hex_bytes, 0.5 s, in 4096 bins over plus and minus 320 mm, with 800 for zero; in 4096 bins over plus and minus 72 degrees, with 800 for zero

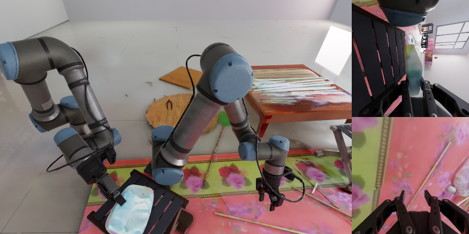R 408 838 459, -1 94 -34, 34 -32 -89, 60. L -173 575 319, 73 36 -58, 28 -93 -23, 32. Camera 908, 0 60 80, 100 0 0

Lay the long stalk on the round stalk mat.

7C38397C17B98918ED50E800800800800800800FFE
